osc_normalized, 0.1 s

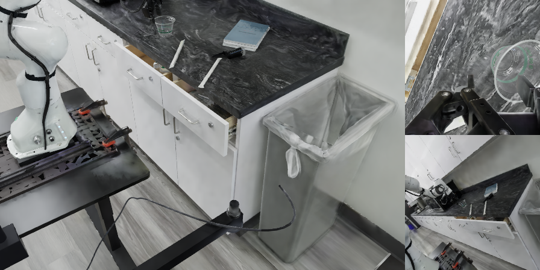R 601 348 110, 20 12 -97, 84 49 24, 55. Camera -127 -1060 762, 43 63 -65, 82 -57 0

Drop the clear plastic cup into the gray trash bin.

[0.013, 0.007, -0.059, 0.000, 0.000, 0.000, -0.26]
